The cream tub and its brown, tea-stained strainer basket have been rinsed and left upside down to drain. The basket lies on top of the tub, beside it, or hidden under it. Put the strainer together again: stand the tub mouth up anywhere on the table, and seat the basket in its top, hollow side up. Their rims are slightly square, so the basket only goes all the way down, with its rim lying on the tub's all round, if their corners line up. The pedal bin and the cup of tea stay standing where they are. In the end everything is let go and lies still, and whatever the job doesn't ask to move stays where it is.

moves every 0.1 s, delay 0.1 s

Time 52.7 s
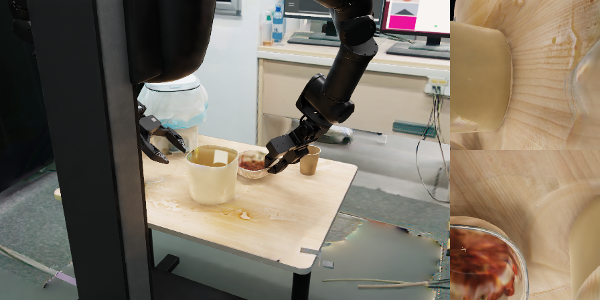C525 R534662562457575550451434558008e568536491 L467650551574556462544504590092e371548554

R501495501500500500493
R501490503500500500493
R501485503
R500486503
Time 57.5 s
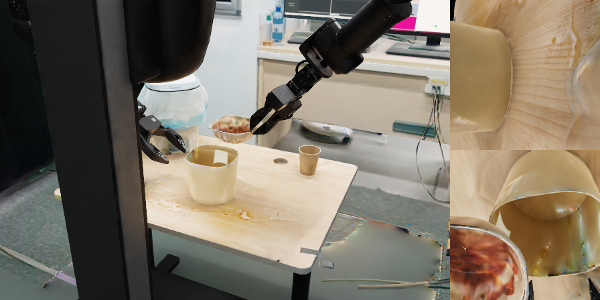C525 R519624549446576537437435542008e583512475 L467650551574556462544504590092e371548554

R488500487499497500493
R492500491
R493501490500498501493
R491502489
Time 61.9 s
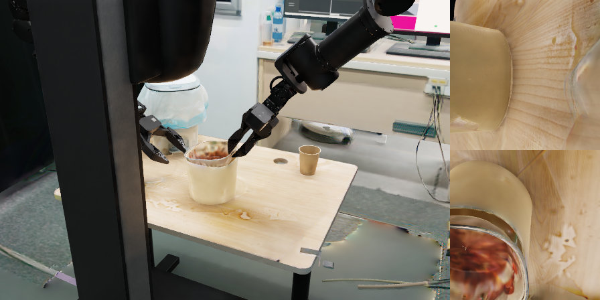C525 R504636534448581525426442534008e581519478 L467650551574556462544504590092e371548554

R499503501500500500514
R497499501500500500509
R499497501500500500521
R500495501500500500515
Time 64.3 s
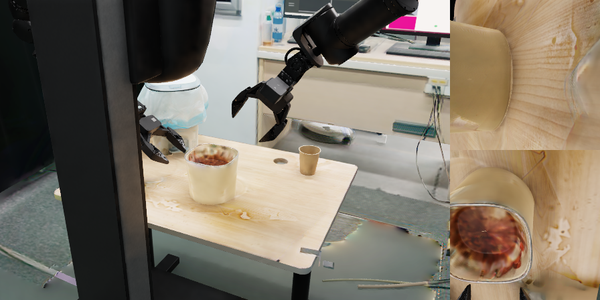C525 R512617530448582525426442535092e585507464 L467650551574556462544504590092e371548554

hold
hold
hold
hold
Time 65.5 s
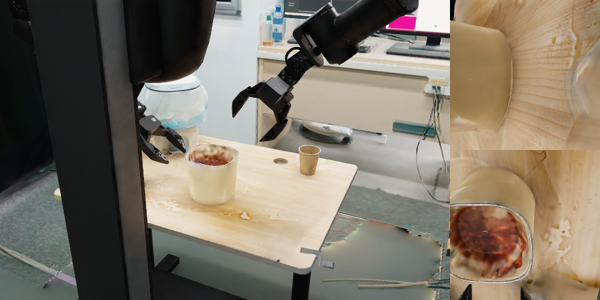C525 R513617530448582525426442535092e585507464 L467650551574556462544504590092e371548554

done
